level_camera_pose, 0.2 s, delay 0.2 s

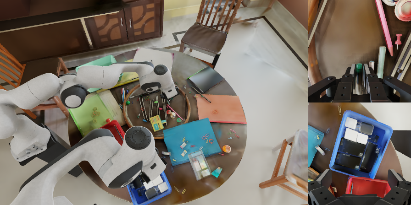R -42 805 180, 0 100 0, -73 0 -69, 85. L 114 1077 689, 25 96 10, -89 27 -37, 12. Camera 1122, 0 86 51, 100 0 0
R490701295500600500427500431085 L529769422525596510411527463012

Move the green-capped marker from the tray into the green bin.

L529767423526596511412528462000
